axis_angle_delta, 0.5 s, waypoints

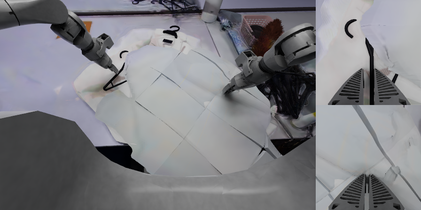R 280 -319 123, 26 5 -96, 21 -98 0, 7. L 443 287 111, 34 -11 -93, -54 -84 -10, 28. Base. Head 0 59. Camera -111 26 653, 51 1 -86, 0 -100 -1

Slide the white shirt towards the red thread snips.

right position: 0.1 0.0 0.2; rotation: 0.84 -0.31 -0.45 0.2; gripper: 0.7
left position: -0.9 -0.8 -0.6; rotation: 0.33 0.78 0.52 0.6; gripper: 2.9
base: 0.0 0.0 0.0
head: 0.0 -0.5
